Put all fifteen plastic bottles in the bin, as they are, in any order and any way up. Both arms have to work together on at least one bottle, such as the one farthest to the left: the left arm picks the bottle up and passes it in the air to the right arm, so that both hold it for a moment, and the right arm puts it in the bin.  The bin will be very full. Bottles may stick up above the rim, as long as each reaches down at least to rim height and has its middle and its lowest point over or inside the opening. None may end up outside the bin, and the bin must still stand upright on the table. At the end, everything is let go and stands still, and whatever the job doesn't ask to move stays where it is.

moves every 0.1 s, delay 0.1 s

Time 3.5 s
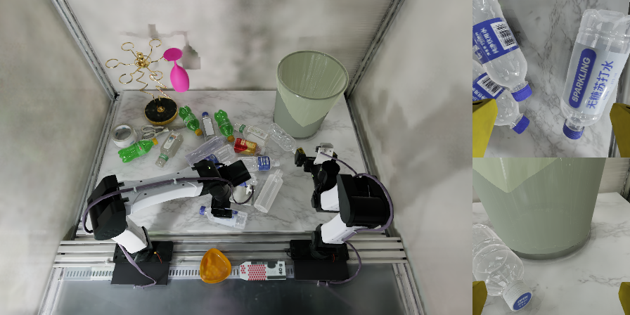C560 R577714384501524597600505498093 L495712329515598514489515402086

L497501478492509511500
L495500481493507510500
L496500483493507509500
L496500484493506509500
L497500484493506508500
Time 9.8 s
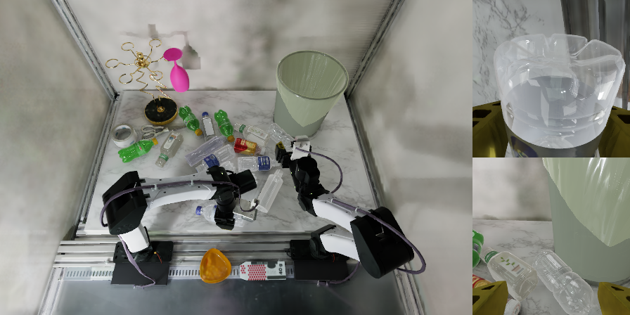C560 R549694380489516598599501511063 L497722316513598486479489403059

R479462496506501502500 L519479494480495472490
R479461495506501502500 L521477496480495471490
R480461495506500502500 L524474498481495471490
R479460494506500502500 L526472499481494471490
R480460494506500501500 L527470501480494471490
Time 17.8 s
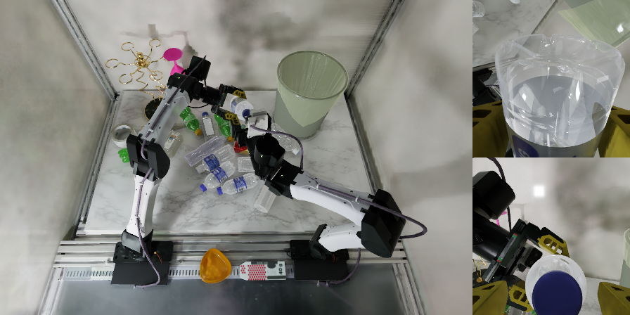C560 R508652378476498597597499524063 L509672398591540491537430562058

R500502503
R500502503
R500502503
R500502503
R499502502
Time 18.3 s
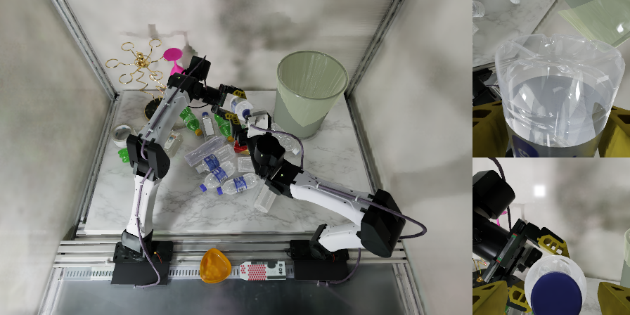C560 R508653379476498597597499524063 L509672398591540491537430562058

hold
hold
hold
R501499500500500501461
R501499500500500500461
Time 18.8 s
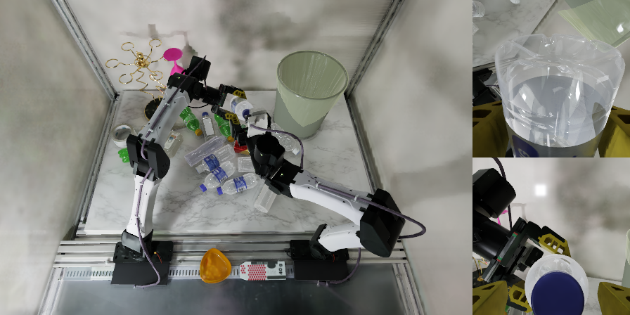C560 R508653379475499597597499525054 L509672398591540491537430562058

R501500500500500500478
R499500499500499500493
R499499499500499500493
R499500499500499500493
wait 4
R499500499500499500504 L500500500500500500525
R499500499500499500490 L500500500500500500525
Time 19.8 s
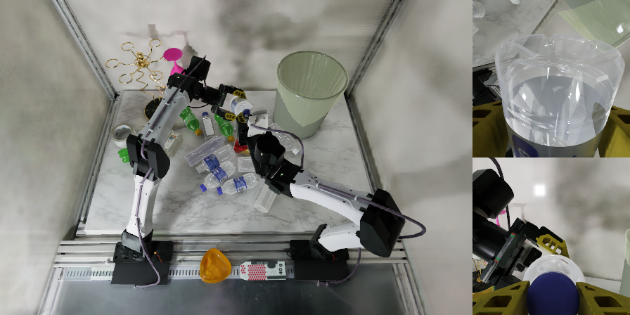C560 R508653379476499597597500524031 L509672398591540491537430562062

L500499499500500500517
R502500500500501500504
R503500500
R503500500
R503500500 L490498495499501501500
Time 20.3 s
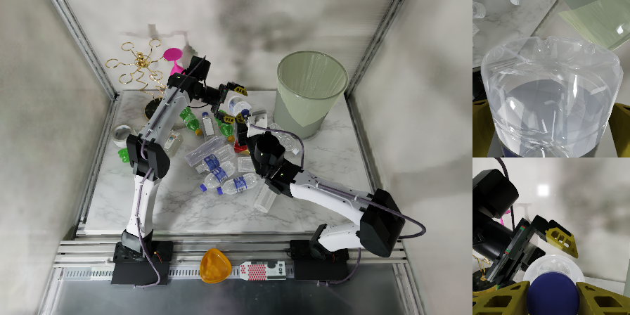C560 R507653379473499596596500527030 L509672398591540491537430562082

R503500500 L481498491497502502500
R511500502498503496500 L468495492500502503500
R519501504496503492500 L457493497504501504500
R519500504496503492500 L463497499503501503500
R525486507497503493500 L469506499505502507500
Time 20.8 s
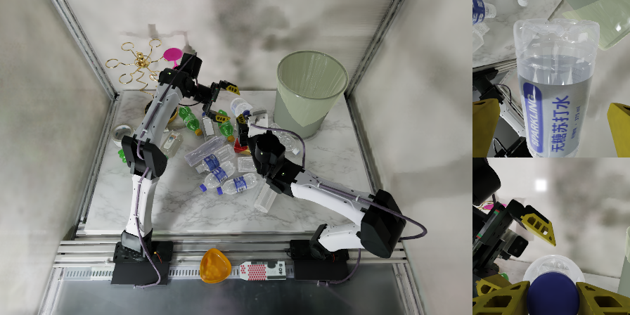C560 R510655380476503597597497524030 L500669398590543492538431561082

R527475509499502494490 L475516499506502510500
R532469512500502494504 L476523500508502513500
R530466513501502494500 L478524500508501514500
R525467514501501494500 L478524502507501515500
R521468515500500494490 L479520501508501514500
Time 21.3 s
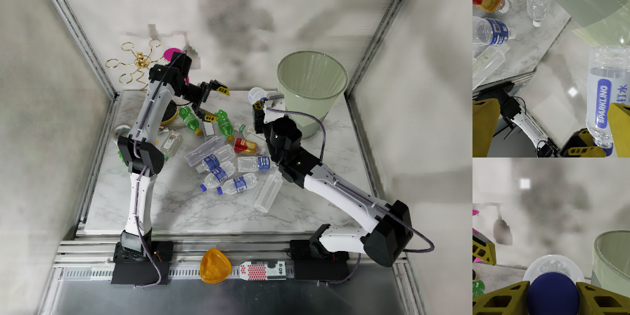C560 R523645385483504599598494517030 L492673400585553496546430554082

R515477512500499495490 L484512499507501511500
R515481515499500494504 L486514500507501511500
R516485519498500494500 L485512499507502512500
R520482525497501494500 L485510499509502513500
R514488521497500494500 L487505498508502511500
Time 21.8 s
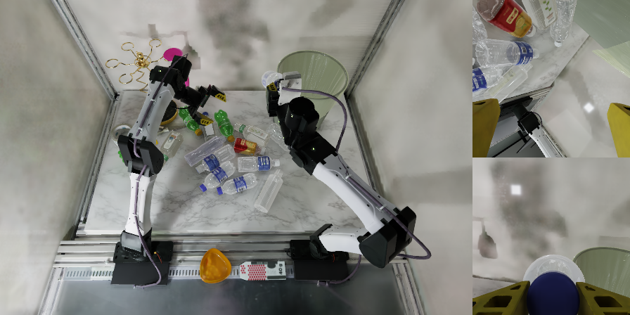C560 R533632392488502599599493512030 L488681401577564499556434550082

R514497523495500493500 L488506498508502511500
R517505527493501493500 L488507497507503512500
R524506534491502493500 L488509497508503513500
R519507528492501494500 L489504496507503511500
R516513526491500495500 L491505496507503511500
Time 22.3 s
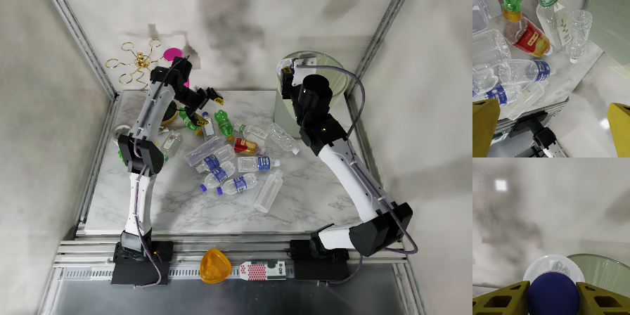C560 R544628402494507600599491506030 L484687403568573502564439546082

R515520527489500496500 L491504496508504512500
R519525533487501496500 L491507496508504513500
R516524528488501497500 L492502496508504511500
R513529526487500498500 L492501497509504511500
R510532526486499500500 L492499499510505512500
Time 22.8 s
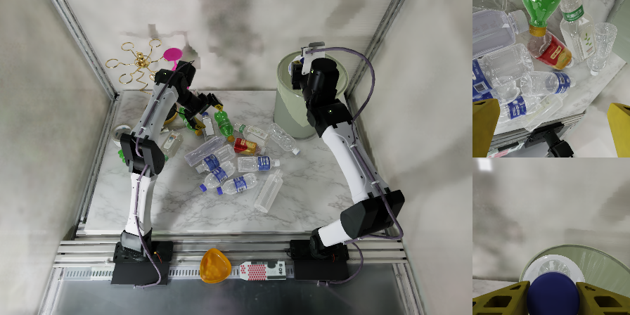C560 R552633412499519598599489503030 L481694402557582502573447543082

R513535530485500501490 L491500501511505513500
R510531524487500501504 L493497502511504510500
R509535523487499501500 L493499502511504511500
R508536524486499502500 L492500503511504511500
R510538529486499503500 L492499505513505512500
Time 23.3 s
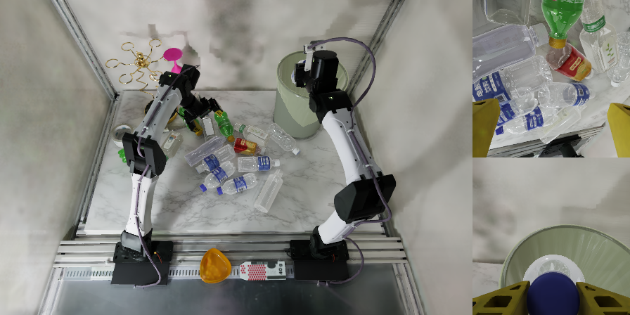C560 R558643420501534594599489503030 L479700402546589503581456539082

R508534524488500502490 L493493505512504510500
R507538522487499502490 L493493506512504510500
R506538523487499503504 L492495507512504511500
R509539528487500503500 L491498507513505513500
R508536522488500502500 L493496505511505511500
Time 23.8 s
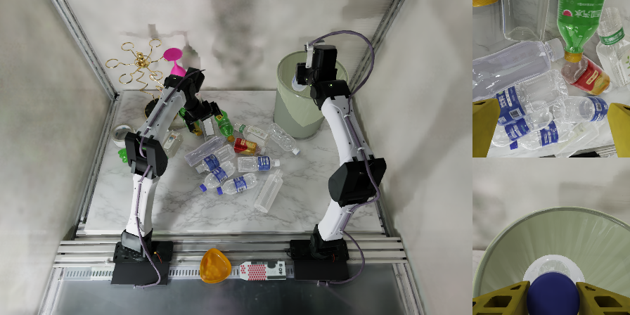C560 R562653430501547588600492503030 L477705403535593507587465533082

R508540521487499502500 L492495506512505511500
R507542521487499503500 L492495508512504512500
R509543526487500503500 L490498508512504513500
R508541521488500503500 L492495507511504511500
R507545520488500503500 L492497507511504512500
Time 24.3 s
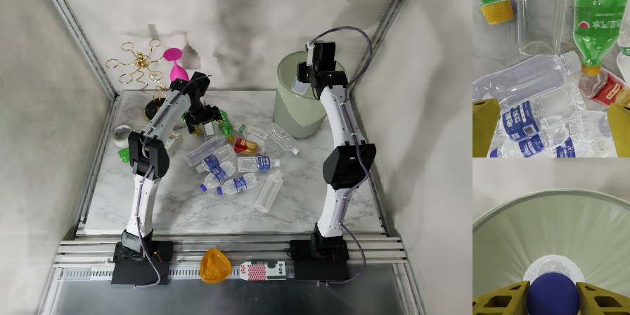C560 R566664439501557582600495502030 L475710404523597510593475528082

R507546519488499503500 L491496508512504512500
R508547523488499503500 L490499509512505514500
R508543519489499503500 L492495508511504511500
R507547515489499503500 L492492509512504511500
R504546511489499502490 L492493509511504511500
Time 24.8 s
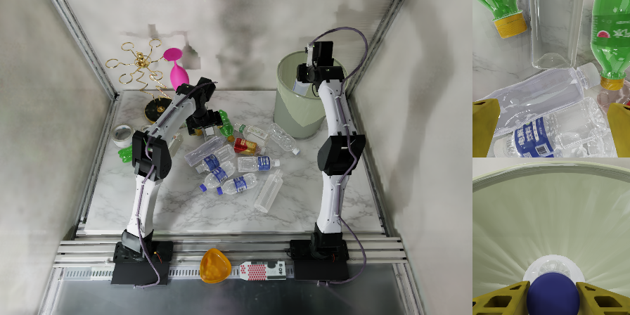C560 R569676447500565576600497502030 L473715405511598514596486523082

R503542512491499502504 L492493508510504511500
R503540512492499502500 L493491508510503509500
R504538509492499502500 L493492507509503508500
R504530505493500502490 L493492505508502506500
R503527503494500501504 L494489505508502506500
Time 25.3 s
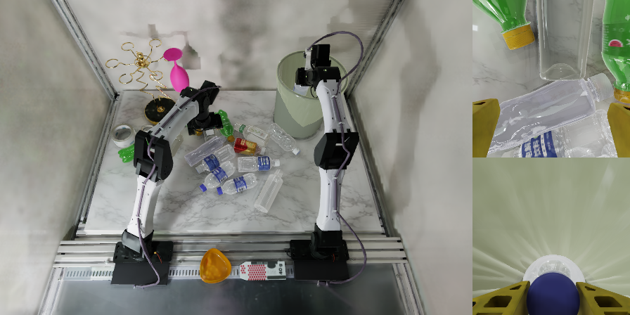C560 R571686452499570571600499502030 L472718406502598518598494520082

R501526502494500501500 L496488505508502505500
R500527503495499501500 L497486505508503505500
R501529503494499501490 L497487504507503504500
R501531503494499501490 L496487504507503504500
R501533503494499501504 L496488504506502504500
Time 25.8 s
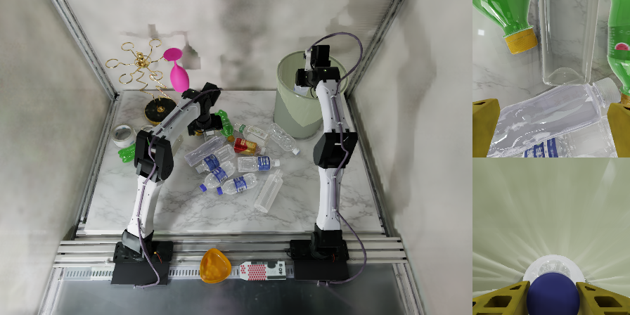C560 R571688452499571570600499502030 L471720406499598519598497519082

R501531503494500501500 L496487503506502504500
R501528503495500501500 L496486504506502504500
R502527503495500501500 L497486503506502503500
R502525502495500501500 L497486503506502503500
R501523502496500501500 L497486503506502503500
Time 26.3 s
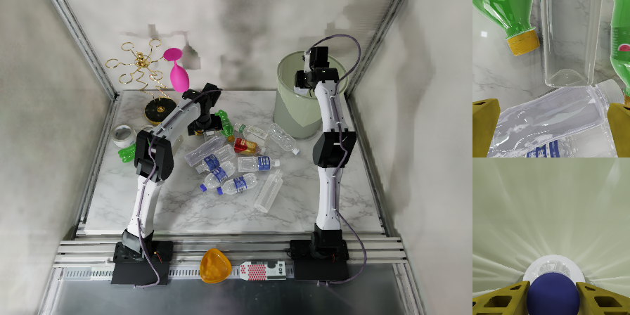C560 R571691452499573569600500502030 L471720406497598520598499518082

R501522502496500501500 L498486503505501502500
R502521502496500501500 L499487503505501501500
R502521502496499501500 L499492503503500500500
R501516501497499501500 L499497501
R500505500
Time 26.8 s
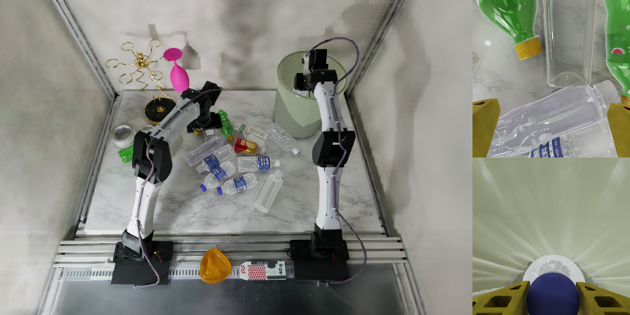C560 R571696453498575566600500502030 L470716407496597525599500517082

R499497499 L500503499
R498496499 L500503499
R499496499 L500503500
R499496499 L500503500
R499497499 L500503500
R500497499 L500502500
R499496499 L500502500
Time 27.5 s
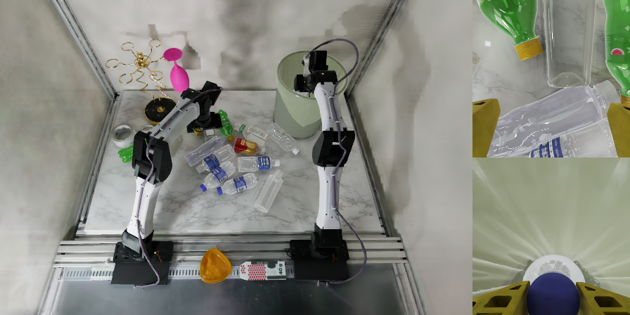C560 R571698453498576565600501502030 L470716407496597526599500517082

R499494500 L500502500
R500494500 L500502500
R500494500501500499514 L502502500501499500484
R500494500501500499514 L504501501503499500484
R499494500501500499510 L507501501506498501491
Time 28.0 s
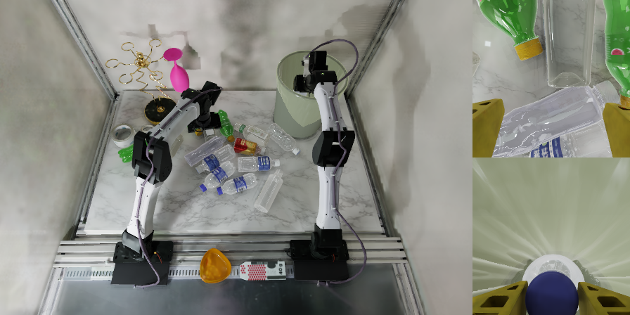C560 R571698453498576565600501502043 L470717407496597526599500517067

R500495500 L510498502509497501500
R501495500 L512496504511497501500
R502495500 L513493508513496500500
R502488493500501499500 L509498512512496499500
R501481485499500500500 L505505515510496499500
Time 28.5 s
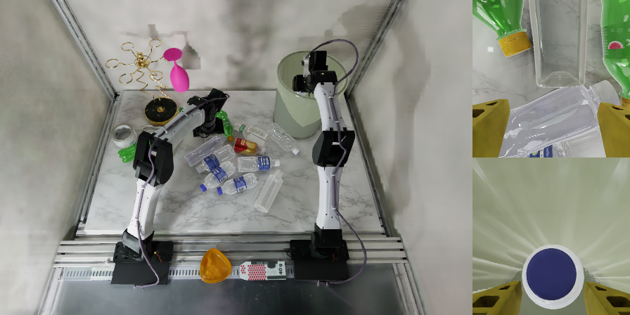C560 R571698453498576565600501502043 L474721406493595530599502516067

R501468479 L501509515508496499500
R501458474500501500500 L500510516506497499500
R500461475 L499512513504497499500
R500461475501501500500 L499516512503497500500
R500463475501501500500 L497522511
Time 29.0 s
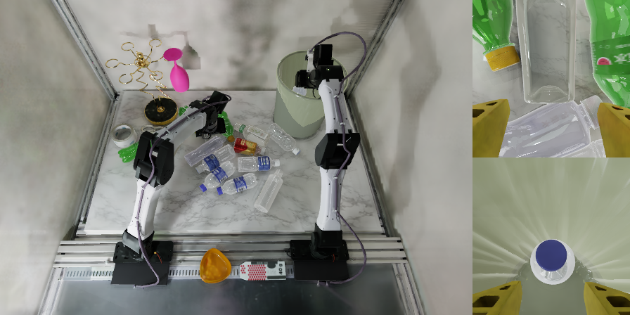C560 R571685447497574567600501502043 L475723410495593537599499517067

R500463475502502500500 L495528510
R500465473 L494532509499498502500
R500470471500502500500 L493534509498498502500
R499474471500503500500 L492532509498498502500
R498474466 L493529508
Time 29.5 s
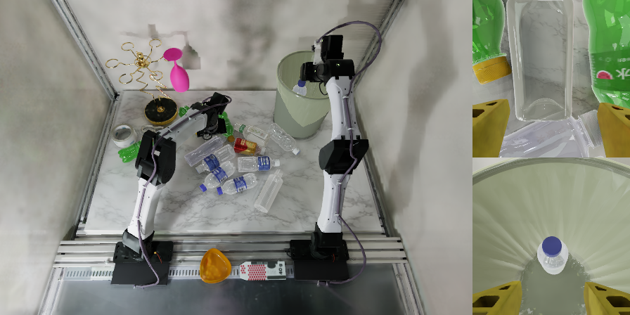C560 R572668439498570571600501502043 L476728412495592538598498518067

R496475463500503500500 L494526507
R495480463499503501500 L495524506
R494488465499503501500 L496522504
R495495469498503501500 L495520502
R496500474498503500500 L495519501498499502500
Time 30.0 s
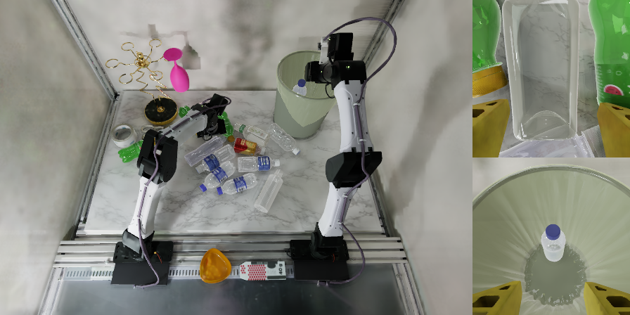C560 R571656425499568573600501501043 L475731414495592539598498519067

R496499481499503500500 L495518501498499502500
R497500486500503500500 L495518501498499502500
R497501489 L495518501498499502500
R498502491 L495516501498499502500
R498501493 L496511500
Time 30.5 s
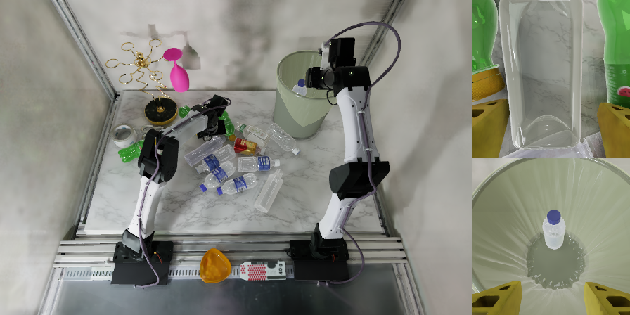C560 R570654416500569572600500501043 L475733414494592538598498519067

R498500494 L497504500
R497500493
R497500494 L500498501
R497502496 L500497501
R498503499 L500497501
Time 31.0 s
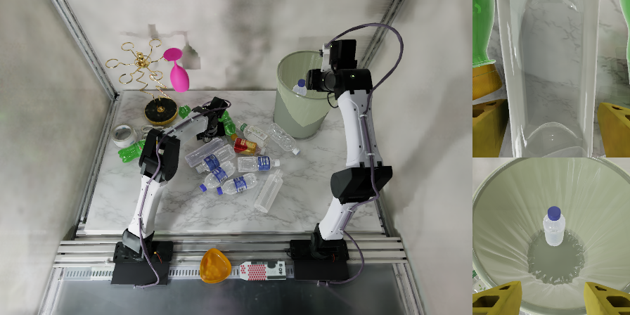C560 R569653413500569573600500500043 L474736414493593537598500520067

R499505500 L500498501
R499506501 L500498501
R499506501 L500498501
R499504501 L500498501
R498502502 L501498501
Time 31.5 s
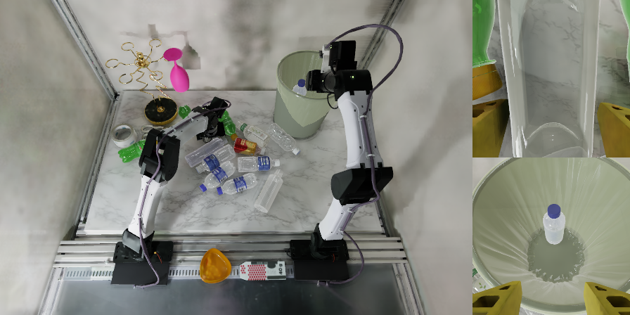C560 R569654413500570572600500500043 L474736414493593537598500520067

R499499503 L501498501
R500497503 L501498501
R500498502 L500498501
R500498501 L500498501
L501498501
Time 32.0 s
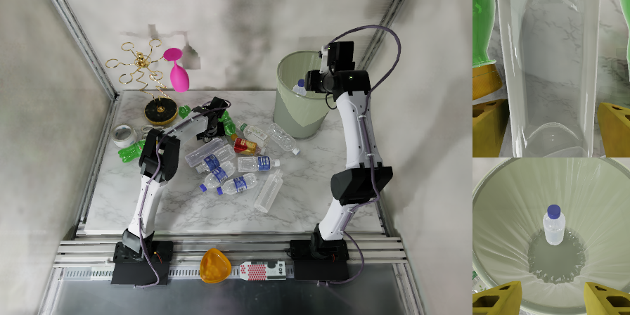C560 R569654413501569573600501498043 L474736414493593537598500520067

L501498500
L501498500
R494501494498498502519 L501498500500501500466
R488502489496496504519 L500498500500501500466
R480501483494494506511 L500498500500500500482
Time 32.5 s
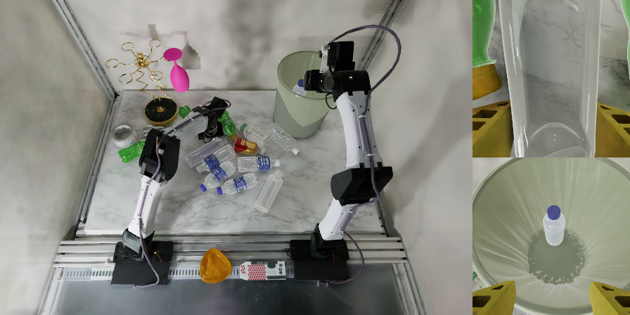C560 R569654413501569573600501498056 L474736414493593537598500520051

R474500478492492508500 L501498500500500500483
R469499474491490509500 L501498500500500500483
R467495473491489510500 L500498500500500500483
R467496472491489510500
R467496472491489510500
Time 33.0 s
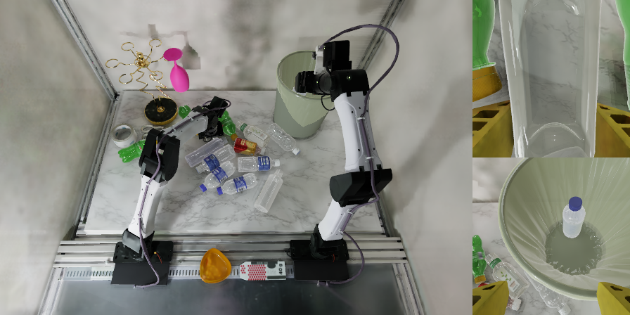C560 R560652408491571570600507506062 L474735415493592537598500519050

R467500472490489510500 L497491494497500501490
R467500471490489510500 L494482488495500503490
R470500473490489510500 L495468491497501503490
R473501474490490509500 L497459493499501502490
R475500476491491508500 L499452496502502501490
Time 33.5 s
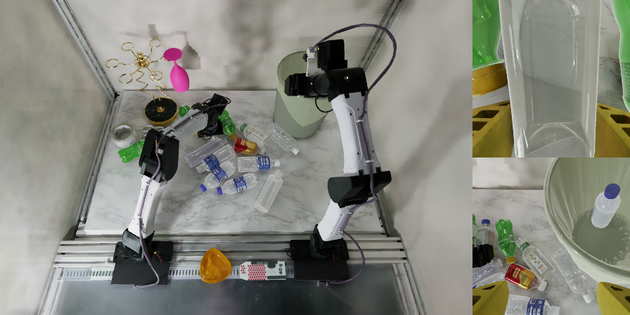C560 R550650402476574564597517516062 L474731414492593536598501519050

R474503477490491508500 L504446497509504501490
R472503476490490508500 L509441496514506500490
R477504479490492508500 L509447496514506500490
R475506479489491508500 L515452492518509500490
R473506477489490508500 L518458490520510500490
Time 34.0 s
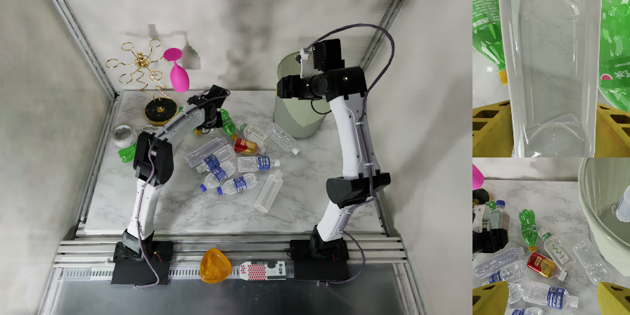C560 R541648395465574558594526524062 L475714414493588546599501514050

R468506475488489509500 L520461483522512501490
R466508475487488509500 L523455484526513500490
R467508475486489509500 L524453484528514499490
R467508475486489509500 L523453484529514498490
R467512476485488509500 L522455485530514498490
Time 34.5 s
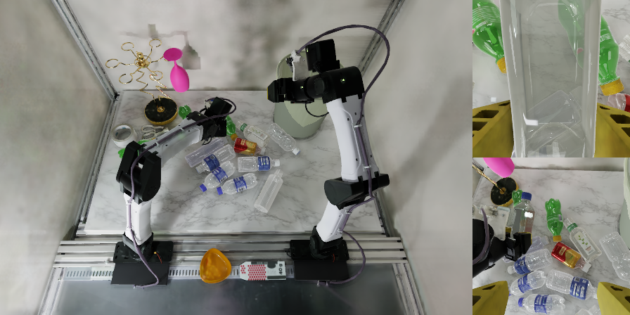C560 R532645389454573551588534532062 L480708403498579561600504499050

R466515477484488509500 L521457484529513498490
R467515479484488509500 L522457483529513497490
R468514480484489508500 L522456482530513497490
R473513483485490507500 L521456481530513496490
R478513485487492505500 L521456480530513496490
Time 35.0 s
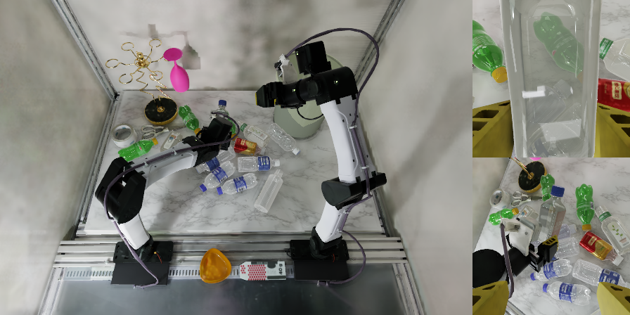C560 R521644382442571539581545539062 L486701393509561578598510481050

R485513489488494503500 L521454480530513495490
R490514492489495502500 L521453478530513495490
R493514494490496501500 L519452478530513494490
R494515495490497501500 L517453479528512494490
R495515495490497501500 L514456484524510493490
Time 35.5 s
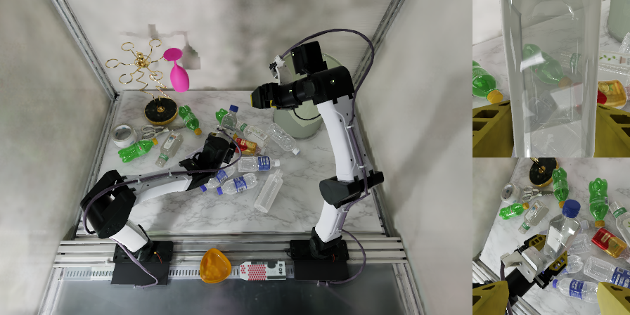C560 R518644380438570535578548540062 L492695383523540589592520467050

R495515495490497501500 L512458486522508493490
R496513496492497500500 L510462486519507492490
R498508497494498500500 L508466485517507493490
R500502498 L506468486515506493490
R501499498 L505469487514505493490
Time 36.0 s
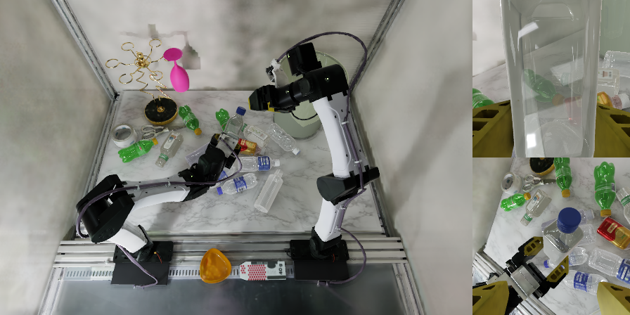C560 R516648379437573527577552538062 L496689379531525592589526462050

L505472487512505492490
L505474486511506493490
L504476486511506493490
L504477488509505493490
L504478490508504492490
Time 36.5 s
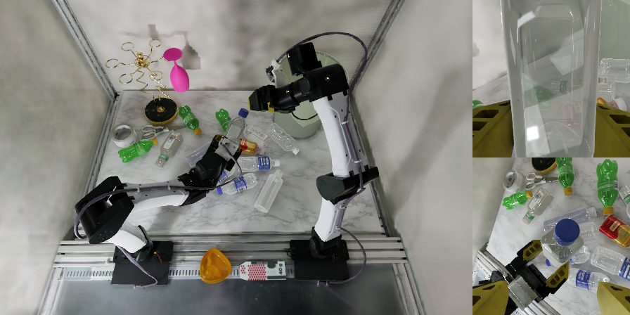C560 R516648378437573526576553538062 L497687376535518592587530461050

L503478491507504492490
L502480492506504492490
L502482492505503493490
L502482492505503493490
L503483493505503493490
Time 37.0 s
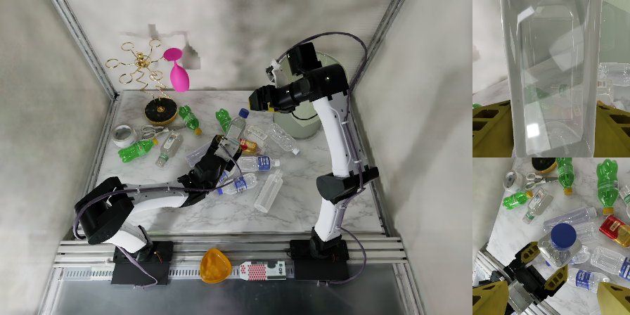C560 R516648378437573526576553538062 L497685375536515592587530461050

L502487496504503495490
L502492498502502497490
L502497499
hold
hold
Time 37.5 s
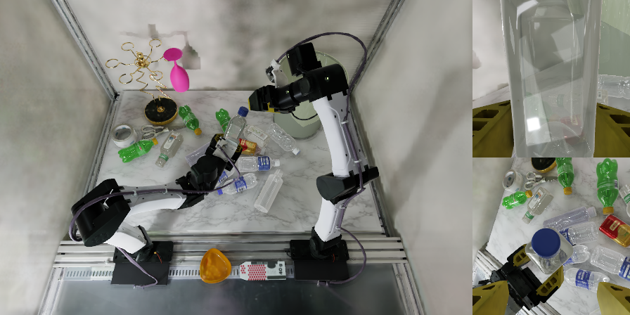C560 R516648378437573526576553538062 L498681374538509592588527460050

hold
hold
hold
R491507504
R483514507
R479516511
